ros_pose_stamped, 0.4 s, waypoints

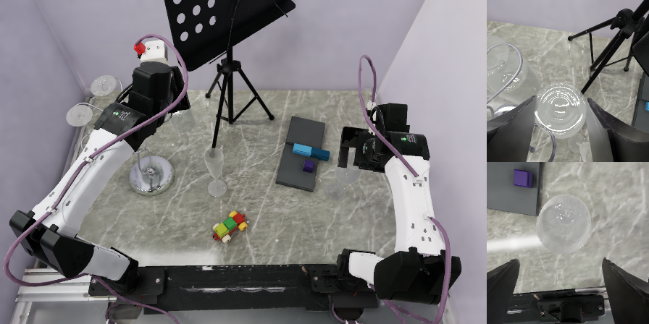R 261 -328 231, 53 -5 -85, -13 -99 -2, 90. L 385 165 367, 92 0 -40, 6 -99 14, 55. Camera -180 5 966, 52 -3 -85, -2 -100 2
right_pose: {position: {x: 0.2607, y: -0.3283, z: 0.2308}, orientation: {x: 0.959, y: -0.064, z: 0.275, w: 0.006}}
right_gripper: {position: 0.0899}
left_pose: {position: {x: 0.3851, y: 0.1654, z: 0.3669}, orientation: {x: 0.834, y: 0.062, z: 0.547, w: 0.042}}
left_gripper: {position: 0.0545}

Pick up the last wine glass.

right_pose: {position: {x: 0.2513, y: -0.3316, z: 0.2233}, orientation: {x: 0.967, y: -0.059, z: 0.246, w: 0.014}}
right_gripper: {position: 0.0902}
left_pose: {position: {x: 0.3860, y: 0.1650, z: 0.3654}, orientation: {x: 0.835, y: 0.062, z: 0.546, w: 0.040}}
left_gripper: {position: 0.0385}
